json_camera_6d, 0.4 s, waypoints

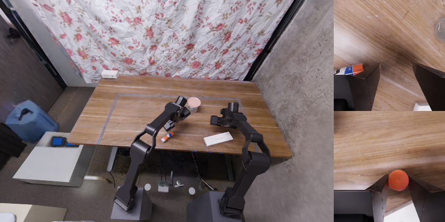R 378 83 953, 5 16 99, 99 14 -8, 22. L 69 74 920, 16 33 93, 80 -60 8, 48. Camera 856, 3 -62 -79
{"right": {"position": [0.378, 0.083, 0.953], "rotation": [0.150, -0.977, 0.149, 0.987, 0.140, -0.076], "gripper": 0.022}, "left": {"position": [0.069, 0.074, 0.920], "rotation": [-0.582, -0.728, 0.363, 0.797, -0.600, 0.075], "gripper": 0.048}}

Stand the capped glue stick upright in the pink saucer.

{"right": {"position": [0.378, 0.083, 0.953], "rotation": [0.150, -0.977, 0.150, 0.987, 0.140, -0.077], "gripper": 0.000}, "left": {"position": [0.049, 0.097, 0.912], "rotation": [-0.939, -0.253, 0.234, 0.329, -0.857, 0.396], "gripper": 0.048}}
